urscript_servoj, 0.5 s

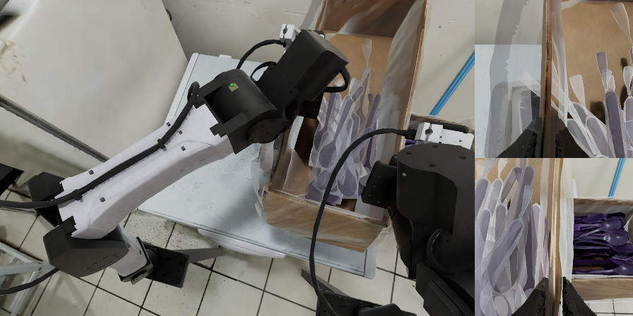R joints 26 60 67 -54 25 20, 280 -210 339, 74 -10 -66, -10 -99 4, 11. L joints -45 109 110 -46 -25 -29, 415 -37 333, 74 -15 -65, -13 -99 8, 11. Camera 112 -32 745, 30 19 -94, 22 -97 -12
servoj([0.4609, 1.0416, 1.1707, -0.9408, 0.4375, 0.3574]) # right
rq_move(225) # right
servoj([-0.7809, 1.9104, 1.9138, -0.8041, -0.4309, -0.5118]) # left
rq_move(226) # left

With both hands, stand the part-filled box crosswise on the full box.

servoj([0.2719, 0.9595, 1.0260, -0.8484, 0.2866, 0.2068]) # right
rq_move(255) # right
servoj([-0.8470, 2.0464, 2.0085, -0.8667, -0.5035, -0.5882]) # left
rq_move(255) # left
